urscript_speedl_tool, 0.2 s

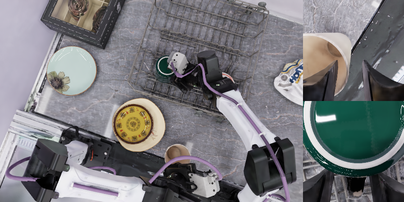R 100 840 191, -64 70 33, 46 1 89, 48. L 97 760 -141, 53 82 21, 20 12 -97, 33. Camera 878, 0 99 12, 100 0 0

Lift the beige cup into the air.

speedl(in_tool([0.045, -0.010, -0.089, 0.04, -0.03, 0.04]), a=5) # right
rq_move(110) # right
speedl(in_tool([0.001, -0.001, 0.000, 0.00, -0.02, 0.00]), a=5) # left
rq_move(255) # left
